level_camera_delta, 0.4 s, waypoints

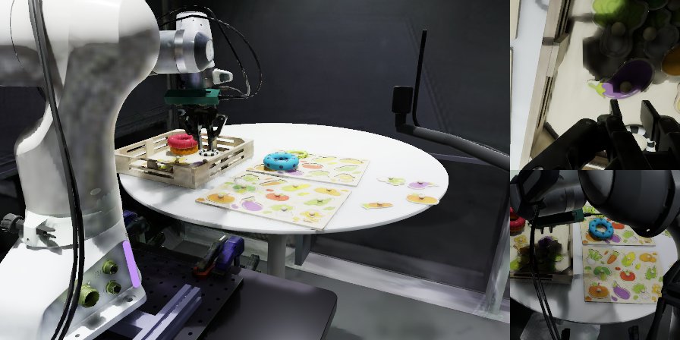R -141 316 1108, 3 99 9, -98 2 19, 26. Camera 371, 0 33 94, 100 0 0

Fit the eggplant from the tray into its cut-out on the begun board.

R498534490501500501501
